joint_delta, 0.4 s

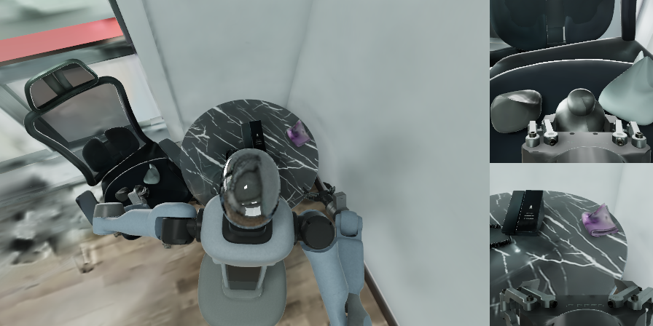R joints -118 70 70 136 26 -29 -31, 298 -321 153, 78 25 -58, 29 -96 -1, 103. L joints 43 -28 53 -58 -113 -30 -7, 372 652 -182, 67 38 -64, 51 -86 1, 62. Camera -193 11 1282, 47 0 -88, 3 -100 1

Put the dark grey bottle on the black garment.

L518481477534507508509459
